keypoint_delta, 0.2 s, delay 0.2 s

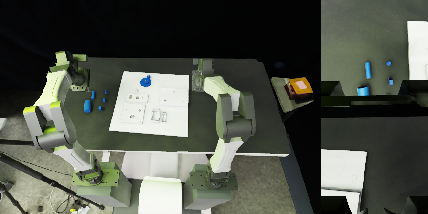R 180 810 603, -2 76 65, 100 3 -1, 26. L -361 751 555, 1 83 55, 100 0 -2, 28. Camera 878, -1 85 52, 100 1 0

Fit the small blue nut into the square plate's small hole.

R547494473525501502516500492 L500500500496500501505500500
